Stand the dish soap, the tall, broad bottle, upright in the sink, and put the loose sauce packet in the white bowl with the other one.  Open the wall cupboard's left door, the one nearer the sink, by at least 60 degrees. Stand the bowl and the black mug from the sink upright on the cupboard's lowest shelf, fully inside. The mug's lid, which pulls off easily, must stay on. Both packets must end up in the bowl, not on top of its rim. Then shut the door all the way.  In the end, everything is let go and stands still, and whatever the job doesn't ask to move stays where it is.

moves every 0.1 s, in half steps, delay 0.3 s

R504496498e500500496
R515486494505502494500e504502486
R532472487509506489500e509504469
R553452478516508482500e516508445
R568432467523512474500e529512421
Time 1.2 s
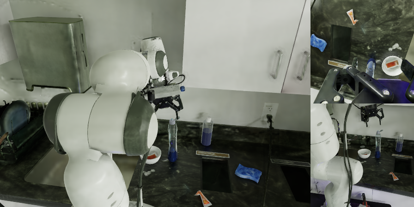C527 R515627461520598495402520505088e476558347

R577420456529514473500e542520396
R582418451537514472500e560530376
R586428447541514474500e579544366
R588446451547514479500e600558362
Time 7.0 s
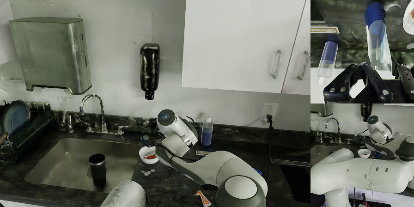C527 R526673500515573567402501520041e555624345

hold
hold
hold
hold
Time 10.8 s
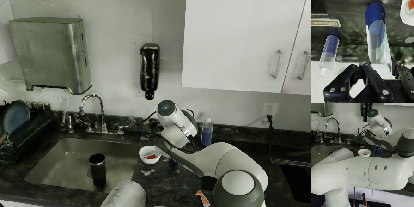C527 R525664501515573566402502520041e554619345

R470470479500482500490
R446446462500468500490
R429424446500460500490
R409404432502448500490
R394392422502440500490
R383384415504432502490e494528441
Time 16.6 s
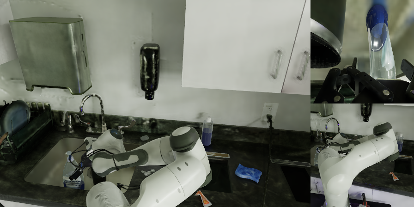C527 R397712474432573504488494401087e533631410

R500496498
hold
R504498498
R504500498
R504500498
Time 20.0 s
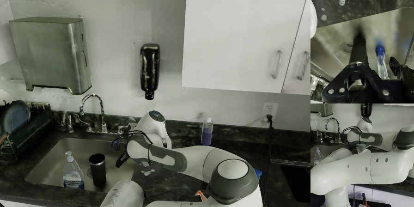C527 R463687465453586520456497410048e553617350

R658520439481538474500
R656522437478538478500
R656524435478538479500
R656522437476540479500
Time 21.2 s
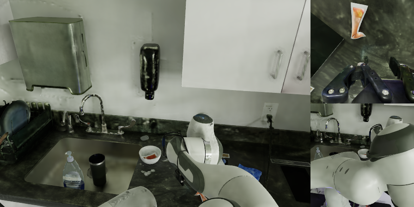C527 R539689437492599512412499452048e535605311

R539562492487508493500e515472546
R505564511492500495500e521482547
R490542521494498497500
R487522523
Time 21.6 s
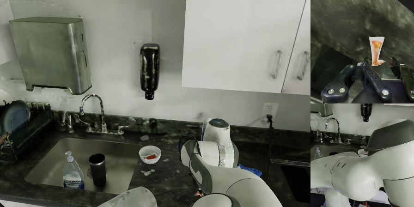C527 R557694430498600506406500465048e534603310

R492508519
R498504514
R501504512
R501504512
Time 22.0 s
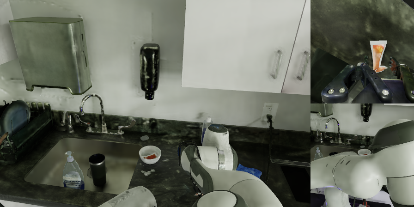C527 R556700430498600505406500465048e536604312

R501504512
R501504512
R501506508
R504506504
R506506501
R508502499
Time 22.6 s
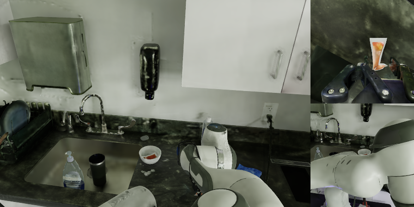C527 R555700431498600505406500465048e536603313

R504500496
hold
R494500499
R492500499
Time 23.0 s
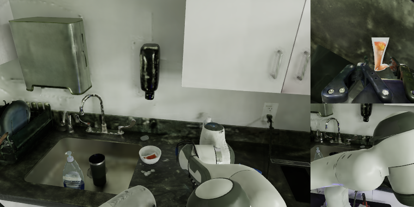C527 R556700432501600503406502465048e536600316

R492500501
R494498501
R496498502
hold
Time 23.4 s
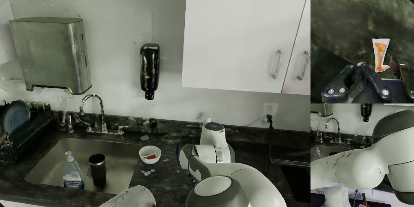C527 R557700432501600502406502465048e536600317

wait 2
R496514502504492502500
R492528503504488502500
R490540503504486502500
R485548504504486502500
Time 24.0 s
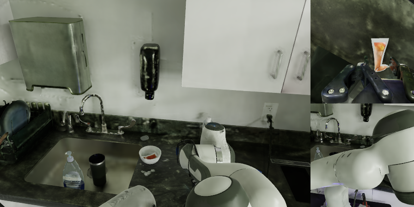C527 R556700432500600502406501465048e536600317

R487536509502488500500
R491520509502492498500
R497508512502494496500
R501504510505496494500
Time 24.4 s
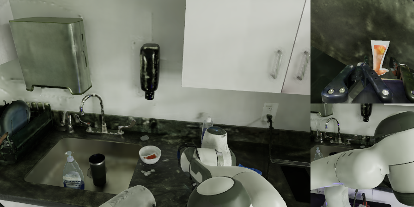C527 R555705431497600503408498461048e537600317

R501504508505496494500
R501504508505496494500
R501506508503496494460
R501506506503496494460
R497506506502498496460
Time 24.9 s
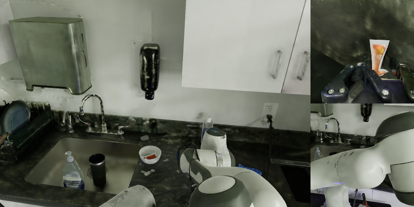C527 R554706431496600503408498460048e537601318

R495504506502498498470
R494504501502500500473
R494506499500500500473
R494488497500502502473
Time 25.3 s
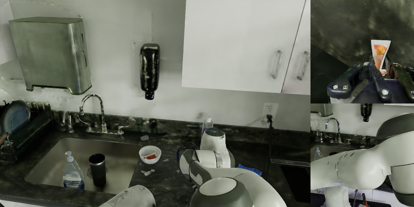C527 R555706432499600504409500458027e538602317

R494472495
R494444495
R495422491
R495408489
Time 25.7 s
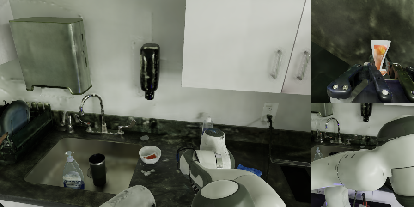C527 R555706433499600505409501458027e538603317

R496406485
R494426485
R494446485495500506490
R493474487495498506490
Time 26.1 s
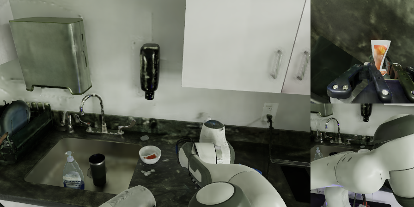C527 R555696434500600506409503459027e536602315

R493492489495498506490
R491496491495498508490
R491496491495498508490e500500500
R491496491495500508490e500500500
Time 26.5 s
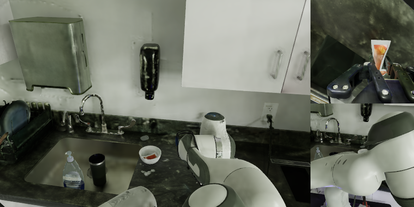C527 R556689433501600506409504459027e534600313

R491496493497500508490
R492496495497500508490
R492494495497498506490
R496494498
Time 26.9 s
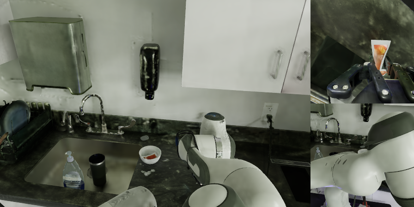C527 R555689433501600505409503459027e534600313

R498494500
R498496502
hold
hold
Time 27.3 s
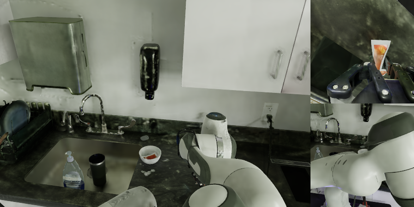C527 R555689432499600504409500459027e534600313

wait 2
R486500517500504500490
R472500531
R451500557500510500490
R437500578500514500490
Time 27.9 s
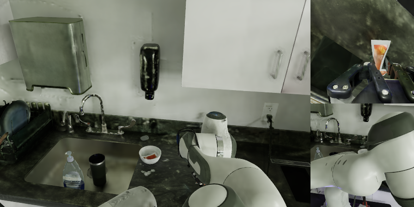C527 R554688432498600504409500458027e534600314

R423500598500518498490
R416500609500520496490
R417502614498522496490
R421506612496522496490
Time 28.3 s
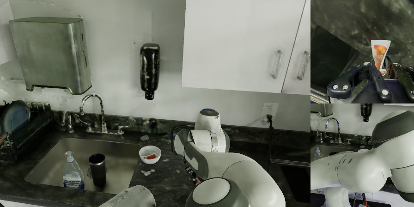C527 R546688439497600504408499461027e537600319

R430506607497522494490e506452633
R438506606497522490490e493450634
R440504606497522490490
R440502606497522490490
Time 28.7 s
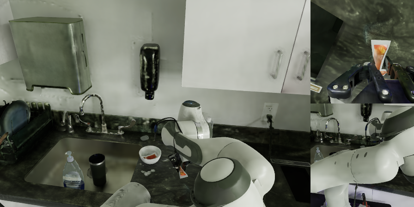C527 R530687456494600505405496468027e544600335

R442500608497522490490
R442498610499524488490
R443496613499524488490
R443494613502524486490
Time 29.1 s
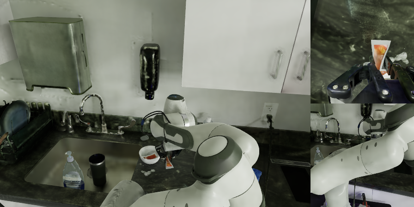C527 R515688472493600504403495475027e545599354

R448494611502522486490
R452494609504522486490
R470504591503518488490e450484589
R488512573505516489490e461490566
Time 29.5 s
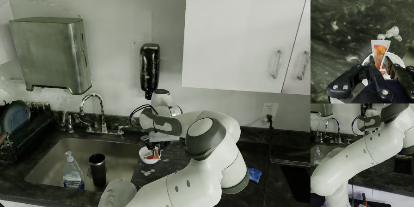C527 R501689486494600502401494484027e542598373

R518532538505512489490
R539548512507508491490
R546548505509506491490
R541544509511504491490
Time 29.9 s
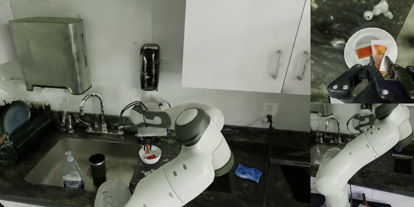C527 R492692498495600501401496490027e537599387

R531524509511502491490
R521504514511500491490
R516492516513500491490
R516490518513500491490
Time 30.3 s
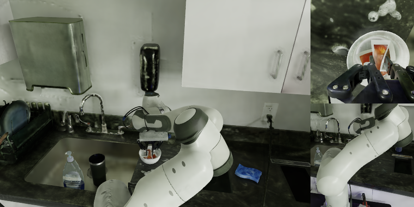C527 R495700497496600499400496492027e537600389

R518492518513502491514
R518492518513502491513
R518492516513502491513
R518492516513502491507
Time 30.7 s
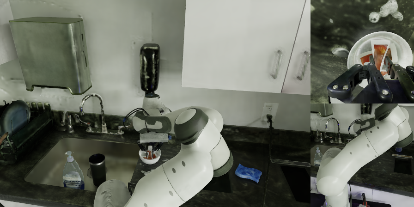C527 R495701496496600499400496492027e537600389

R517492510509502493500
R514494504505502494500
R512494499
R510494497
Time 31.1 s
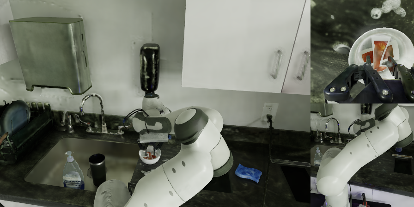C527 R495700498498600502400498492040e537600389

R506494497
R504494496
R502496496
R502498498
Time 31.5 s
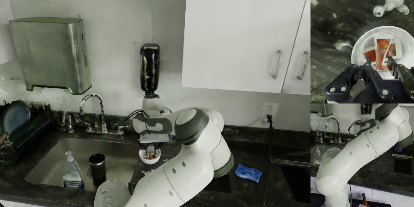C527 R496700499499600504400499492040e538600388

hold
hold
hold
hold
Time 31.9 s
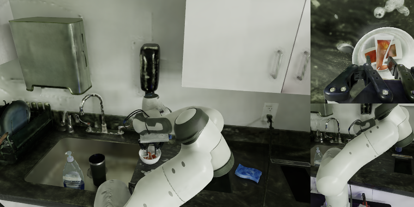C527 R497700499500600504400500492040e537600388

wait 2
R498480500
R498460500
R502428496502500502500
R509404489
R533394459504504500494
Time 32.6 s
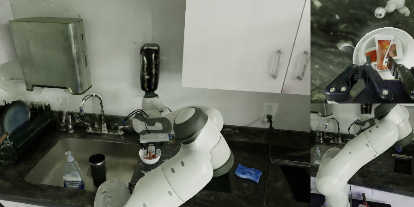C527 R497699499500600505400501492040e537599387

R554394431510504501494
R586402391518508502494
R610412359524510503500
R613416353528510505500e523502255
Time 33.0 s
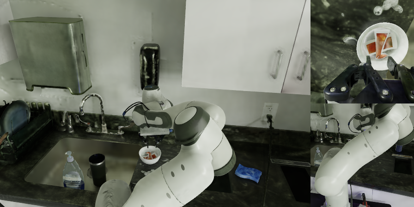C527 R499686499501600509400501494037e537595381

R606418359530508505500e512528258
R594412379532506505500
R584402398536504506500
R581390418538504506500
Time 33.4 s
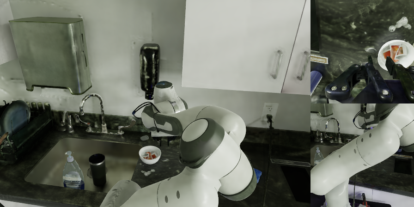C527 R516672481504598519400504503034e539589353

R586382429540504506500
R591374440540504504500
R596370446538506504500
R600364453536506502500
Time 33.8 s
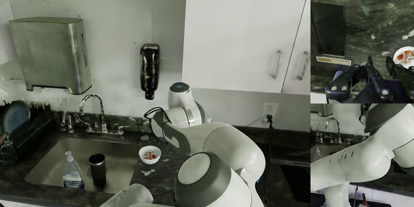C527 R532660464508595531401505510034e534591325

R605362459534508500500
R612356468532510498500
R618352473530510497500
R620352473528510497500e522558484
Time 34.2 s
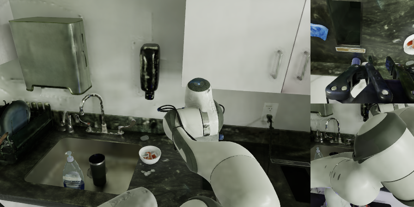C527 R547643456511588545402503517034e530599309

R622352471528510497500e525552493
R622354469528510497500
R624356467528510497500
R622358469528510497500
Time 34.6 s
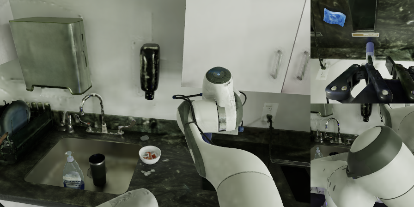C527 R563623453518581556403503526034e528603303

R620358471528510497500
R613356476529508495500
R609356482529508495500
R602354487529508493500
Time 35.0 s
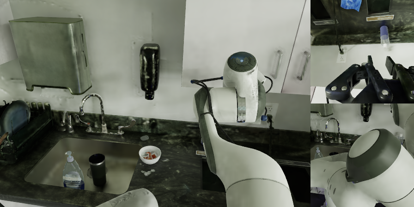C527 R581603448526573564406503534034e528604303

R600354491527508493500
R591358492525508493500
R587362493521508490500e535492552
R575380494517506492500e529488549
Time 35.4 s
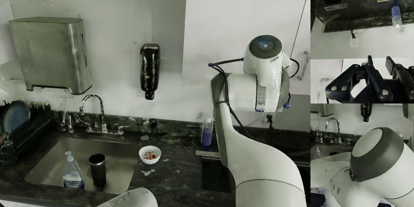C527 R594583445532563571409501541034e530603305

R565396497513506491500
R553424496509504495500
R547444493507504495500
R535468492
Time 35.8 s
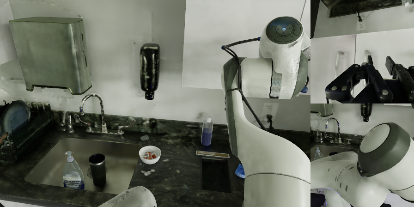C527 R604565445537553576411499545034e533602310

R527484491500500498500
R523492492
R523494492
R523494492
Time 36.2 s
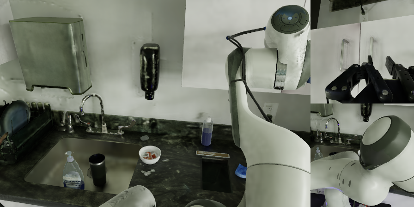C527 R607558445540550577411499546034e534599313

R523494490
R521496492
R515500496
R508502499
hold
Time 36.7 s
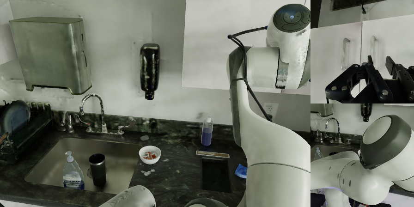C527 R608557444540550577411500546034e534599314

hold
R496502498
R496502498
R496502498
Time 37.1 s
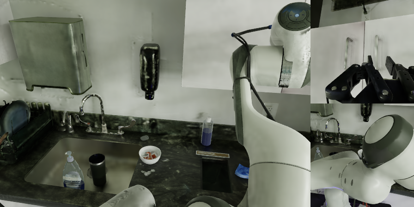C527 R610557444540551576411500546034e535599315

R496502498
R496502498
R496502498
R496502498
R494502499
R494500499
R494500501
R494500501
R496500500
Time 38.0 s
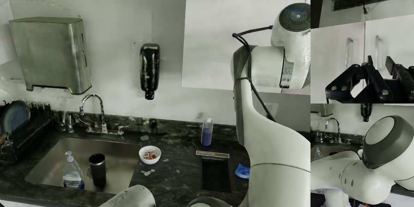C527 R610557444540551577411500546034e535600315

R498502500
hold
hold
hold
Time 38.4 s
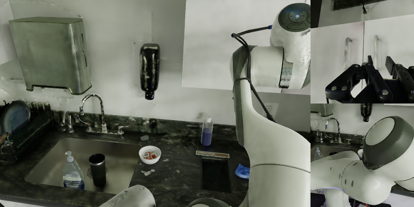C527 R610557444540550577411500546034e535600315

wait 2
R508512517
R516524536
R526538559
R536546578
R534540578
R533530566
R526506535506504501500
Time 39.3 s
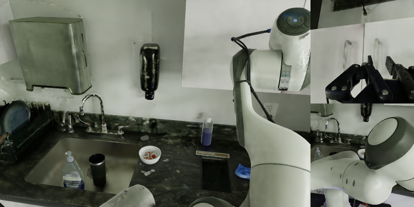C527 R611561448539551576411501545034e536601316

R521488510506506501500
R519480496506506501500
R519480494504506502500
R517482494504506502466
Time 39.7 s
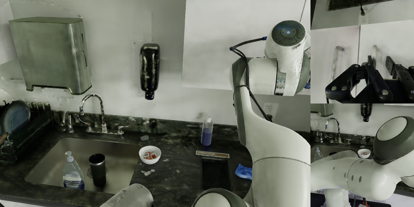C527 R613568457538551577410501544034e540602321

R517484494504506502466
R515484496504506502468
R508486499504504502485
R502486502502502502492
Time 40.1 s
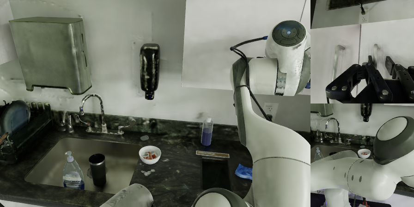C527 R614567457539551577410501544024e540602321

R502486504502502502492
R494486481502506502492
R486486458500508502492
R474486421498514502492
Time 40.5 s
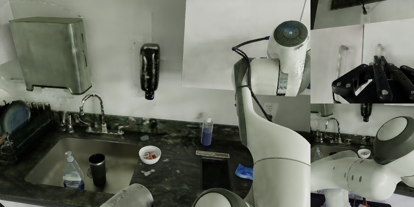C527 R615567456540550577411501545009e540602321

R460488385496518502492
R440488351494524501492
R424488331494526499492
R406488327494524499492
